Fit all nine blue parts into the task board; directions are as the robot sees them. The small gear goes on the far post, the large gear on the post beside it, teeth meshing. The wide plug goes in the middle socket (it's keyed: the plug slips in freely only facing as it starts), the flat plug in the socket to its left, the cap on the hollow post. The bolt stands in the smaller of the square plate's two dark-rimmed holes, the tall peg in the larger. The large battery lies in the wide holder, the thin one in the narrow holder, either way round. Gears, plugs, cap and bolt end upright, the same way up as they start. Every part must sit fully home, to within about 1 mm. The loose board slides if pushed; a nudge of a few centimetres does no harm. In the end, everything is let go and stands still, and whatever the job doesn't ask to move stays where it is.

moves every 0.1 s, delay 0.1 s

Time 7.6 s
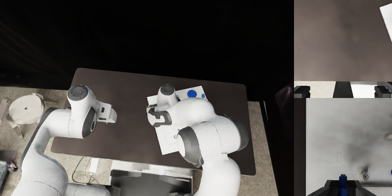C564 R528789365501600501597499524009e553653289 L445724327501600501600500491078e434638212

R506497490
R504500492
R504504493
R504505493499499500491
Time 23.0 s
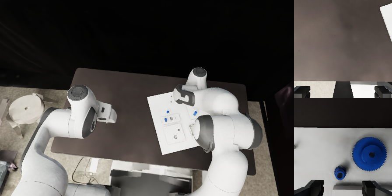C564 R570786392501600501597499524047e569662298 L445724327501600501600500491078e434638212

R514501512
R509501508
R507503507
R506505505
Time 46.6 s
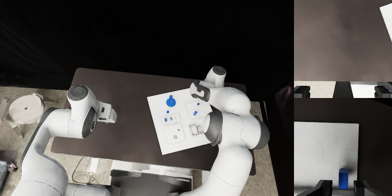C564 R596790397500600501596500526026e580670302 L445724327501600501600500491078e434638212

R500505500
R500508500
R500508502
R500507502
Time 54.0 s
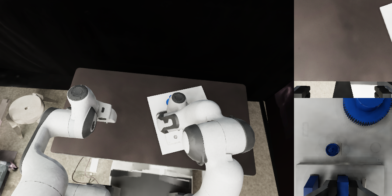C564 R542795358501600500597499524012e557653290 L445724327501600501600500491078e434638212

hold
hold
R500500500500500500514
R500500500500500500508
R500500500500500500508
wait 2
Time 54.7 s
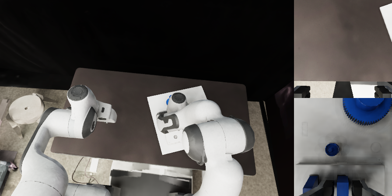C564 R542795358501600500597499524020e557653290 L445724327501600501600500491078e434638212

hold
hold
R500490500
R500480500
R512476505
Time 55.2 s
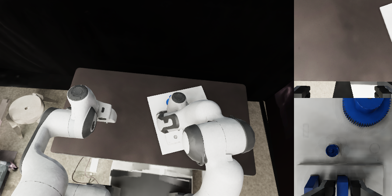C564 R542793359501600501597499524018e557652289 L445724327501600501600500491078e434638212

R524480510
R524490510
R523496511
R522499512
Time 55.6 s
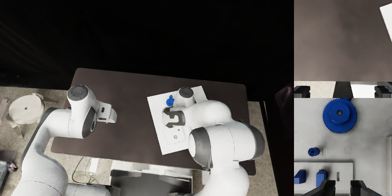C564 R550786362501600501597499524018e561649285 L445724327501600501600500491078e434638212

R533500517
R524501512
R518501511
R520500512
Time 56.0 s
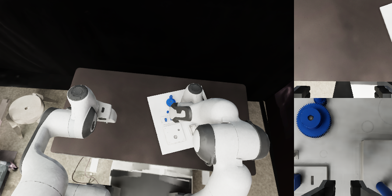C564 R561786367501600501597499524018e565651287 L445724327501600501600500491078e434638212

R534500518
R524502512
R517502510
R517500510
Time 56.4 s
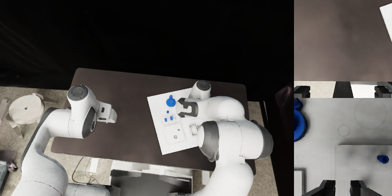C564 R572786371501600500597499524018e569653289 L445724327501600501600500491078e434638212

R526500513
R523501511
R509502507
R506501505
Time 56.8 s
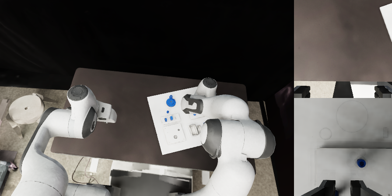C564 R580786375501600500597499524018e572654291 L445724327501600501600500491078e434638212

R509501505
R510503505
R508503504
R505502503
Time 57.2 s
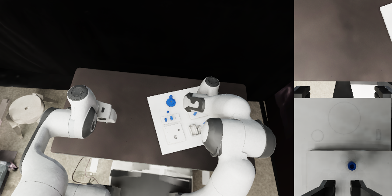C564 R584786377501600500597499524018e573656292 L445724327501600501600500491078e434638212

R506501503
R507502504
R506502504
R502501502
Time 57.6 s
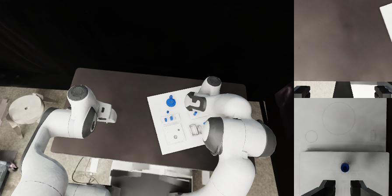C564 R586787378501600500597499524018e574657292 L445724327501600501600500491078e434638212

hold
hold
hold
hold
R498504504501500501507
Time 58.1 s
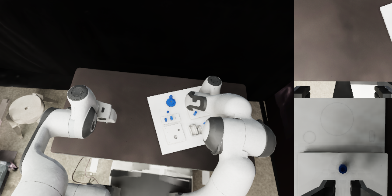C564 R587787379501600500597499524018e575657293 L445724327501600501600500491078e434638212

R497508508501500501507
R498510511500500501506
R500506507
R500504503
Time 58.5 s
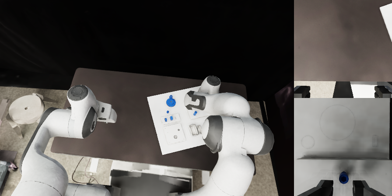C564 R586789381500600501597500524024e575659295 L445724327501600501600500491078e434638212

R499505501
R499508501
R500508503
R500508503
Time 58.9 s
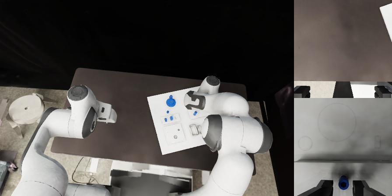C564 R586792382500600500597500524024e575661296 L445724327501600501600500491078e434638212

R500506502
R500504501
hold
hold
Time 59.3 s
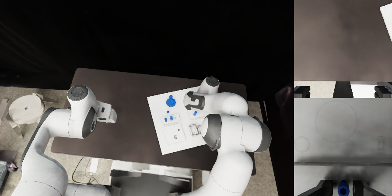C564 R585794382499600500597500524024e575663297 L445724327501600501600500491078e434638212

hold
R500500501500500499491
R500500500500500499491
R500500500500500500486
R501500500500500500490
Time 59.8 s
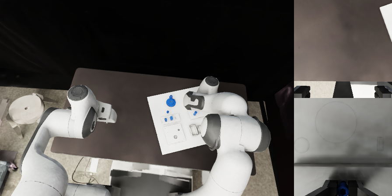C564 R585794382500600500597500524012e575663297 L445724327501600501600500491078e434638212

R500500500500500500495
R500500500500500500495
R500500500500500500495
hold
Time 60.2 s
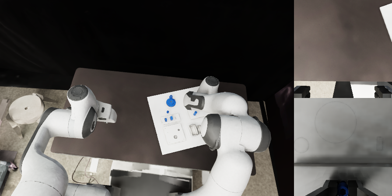C564 R586794382500600500597500524012e575662297 L445724327501600501600500491078e434638212

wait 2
R500492500
R500485500
R498471496
R495464493
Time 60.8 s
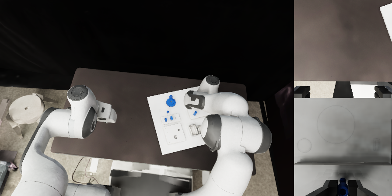C564 R586790382500600501597499524011e575660295 L445724327501600501600500491078e434638212

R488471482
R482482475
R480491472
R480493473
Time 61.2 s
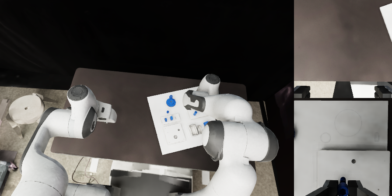C564 R580780375500600500597500524011e572651287 L445724327501600501600500491078e434638212

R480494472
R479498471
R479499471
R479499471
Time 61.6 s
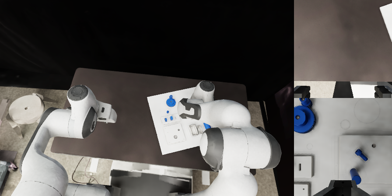C564 R571778365500600500597500524000e569646281 L445724327501600501600500491078e434638212

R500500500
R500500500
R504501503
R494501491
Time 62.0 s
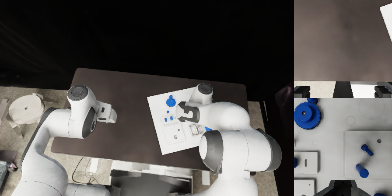C564 R570777363500600501597499524000e568645279 L445724327501600501600500491078e434638212

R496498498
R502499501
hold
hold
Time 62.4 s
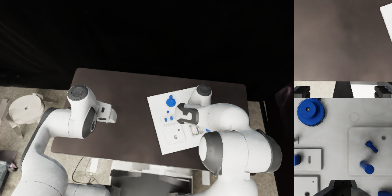C564 R568778360500600501597500524000e567644278 L445724327501600501600500491078e434638212

hold
R501500507495494499524
R503500514491488497524
R505499519490486496513
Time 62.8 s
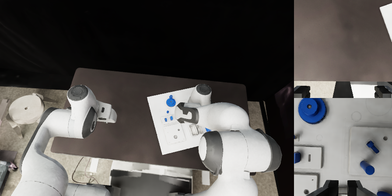C564 R569778361501600496595500530018e567645279 L445724327501600501600500491078e434638212

R504500516491486495500
R504501511491486495500
R503501512491486494500
R504501512491486493500
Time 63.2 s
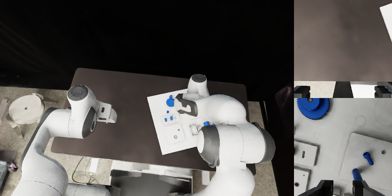C564 R570778367509598484587500549023e567649286 L445724327501600501600500491078e434638212

R504502511492486493500
R504502511492486493500
R504502511493486493500
R505503511493486492500
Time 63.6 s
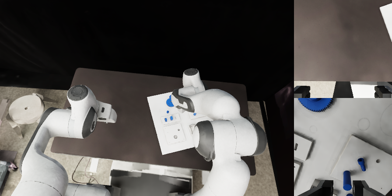C564 R572779371522594475575500567023e565654291 L445724327501600501600500491078e434638212

R503504511493486491500
R504506511494486491500
R503506511495488492500
R503505506497492494500
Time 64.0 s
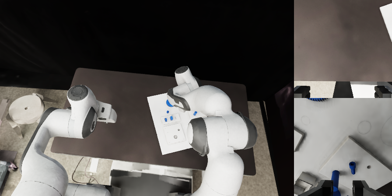C564 R573781375538588472560500580023e562659296 L445724327501600501600500491078e434638212

R502504504498494496500
R502504503499494496500
R502506503498495496500
R501507503498495496500
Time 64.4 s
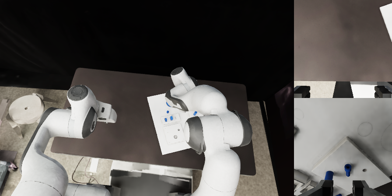C564 R574783376545585473552500586023e560662298 L445724327501600501600500491078e434638212

R501507504498494496500
R502503502499496497500
hold
R501498501
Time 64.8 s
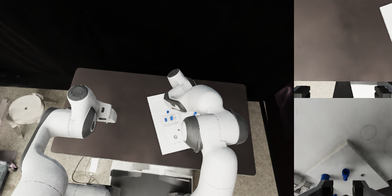C564 R574786377550582474546500589023e559665300 L445724327501600501600500491078e434638212

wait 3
R503505498
R505509497
R507511497501501500500
R505507499
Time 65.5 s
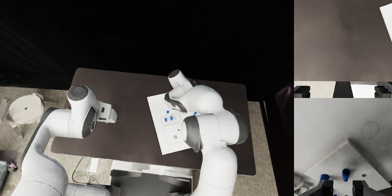C564 R576787376550582473547500588023e559665300 L445724327501600501600500491078e434638212

R503505500
R501506500
R501509500
R502509500
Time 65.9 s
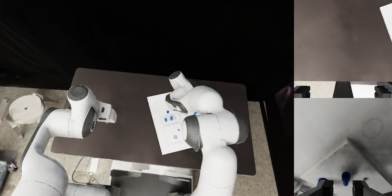C564 R576790376550582473547500588023e560666301 L445724327501600501600500491078e434638212

R502508501
R502505501
R501503501
hold
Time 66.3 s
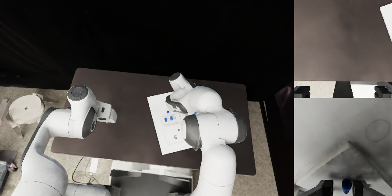C564 R577792375550582473547500588023e560667302 L445724327501600501600500491078e434638212

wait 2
R501500501500500500491
R500500501500500500491
R500500501500500500487
R500501500500500500491
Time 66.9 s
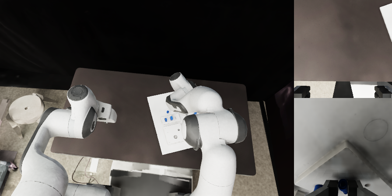C564 R577792376550582474547499588011e560667302 L445724327501600501600500491078e434638212

R500500500500500500491
R500500500500500500495
R500500500500500500495
R500500500500500500495
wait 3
R499486499501500503490
R499473499502500506490
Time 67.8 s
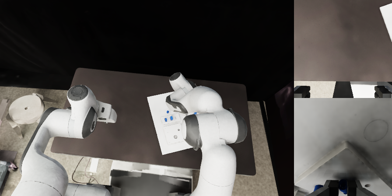C564 R577792376550583474547499588010e560666301 L445724327501600501600500491078e434638212

R497462494505500512490
R495464490507501515490
R492474483508501517490
R490479482508500517490
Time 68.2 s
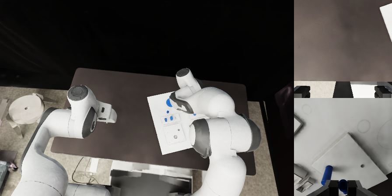C564 R575778374536591481548499588010e564655292 L445724327501600501600500491078e434638212

R488485480508500517490
R488488479508501517490
R487491478508501517490
R487493478508500517490
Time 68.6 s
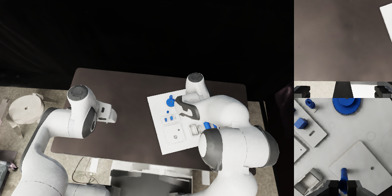C564 R570772367514599493549499587010e568646281 L445724327501600501600500491078e434638212

R487495478508500517490
R488497478509501518490
R488498479509501517490
R487499478509500517490
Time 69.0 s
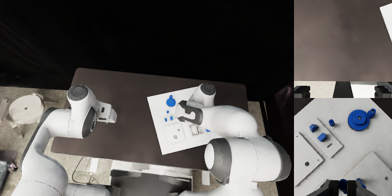C564 R565770360490599506550500587010e570641272 L445724327501600501600500491078e434638212

R486500479509500517490
R488500479509501517490
R489503479509501517490
R487504479509501517490
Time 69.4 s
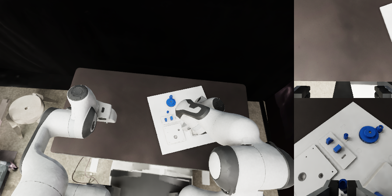C564 R559771352468593518550500586010e572639267 L445724327501600501600500491078e434638212

R487508478509501517490
R488511479510501516490
R491517483509501514490
R493519487508501512490
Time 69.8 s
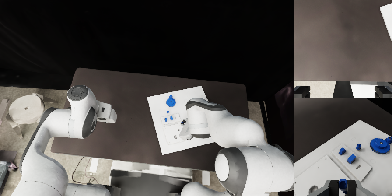C564 R553774343448580530551500586010e576639267 L445724327501600501600500491078e434638212

R495518491506500510490
R498509496503500505490
R500507498502501503490
R498508499502500502490
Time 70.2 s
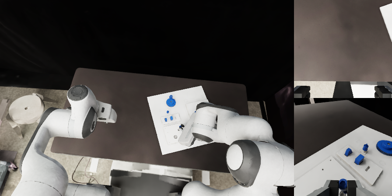C564 R552780340439571536551500586010e585643271 L445724327501600501600500491078e434638212

R499511498502500503490
R501511499
R501507501501501502490
R499507499
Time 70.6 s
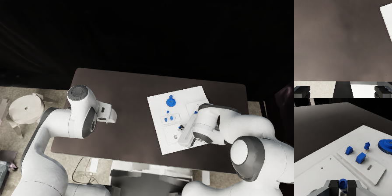C564 R551783340437568537551500586010e589646274 L445724327501600501600500491078e434638212

R500508499501500502490
R500508499
R500504500
hold
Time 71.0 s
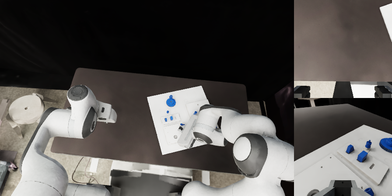C564 R551786340435566538551501586000e592649275 L445724327501600501600500491078e434638212

hold
hold
R500500500
hold
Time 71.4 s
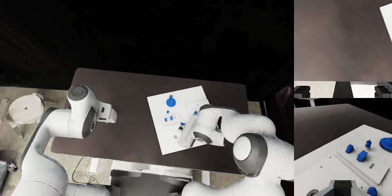C564 R551786340435566538551500586000e592649276 L445724327501600501600500491078e434638212

hold
hold
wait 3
R501500503497497494524
R503501506494494488524
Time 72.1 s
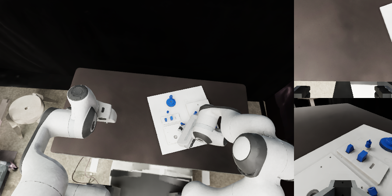C564 R551786340436567538551500586002e591649276 L445724327501600501600500491078e434638212

R502500509491493484520
R501500508492494484500
R504502505492494484500
R505502505493494484500
